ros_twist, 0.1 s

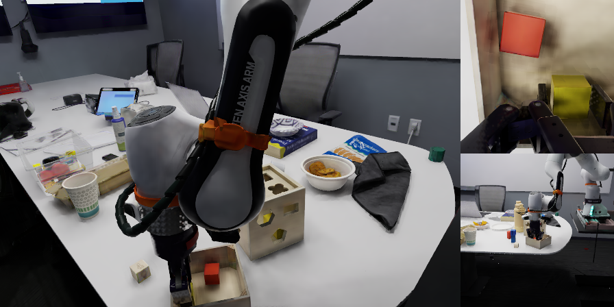R 438 377 27, 0 0 -100, -83 56 0, 42. Camera 78 555 481, 68 -60 -42, -69 -72 -8

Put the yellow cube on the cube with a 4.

twist: {linear: {x: 0.000, y: 0.000, z: 0.000}, angular: {x: 0.00, y: 0.00, z: 0.00}}
gripper: {position: 0.042}
